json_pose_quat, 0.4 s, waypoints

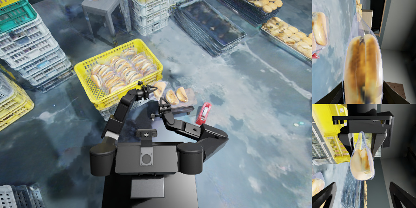R 394 -81 477, 95 32 -6, 9 -10 99, 75. L 493 -48 468, 30 -94 -13, 9 -11 99, 43. Camera -126 -44 1445, 46 0 -89, -1 -100 0
{"right": {"position": [0.394, -0.081, 0.477], "rotation": [0.365, 0.462, 0.561, 0.583], "gripper": 0.075}, "left": {"position": [0.493, -0.048, 0.468], "rotation": [0.654, 0.739, 0.138, 0.084], "gripper": 0.043}}

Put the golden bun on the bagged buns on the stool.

{"right": {"position": [0.431, -0.084, 0.470], "rotation": [0.368, 0.463, 0.559, 0.581], "gripper": 0.076}, "left": {"position": [0.494, -0.047, 0.467], "rotation": [0.653, 0.740, 0.139, 0.085], "gripper": 0.042}}
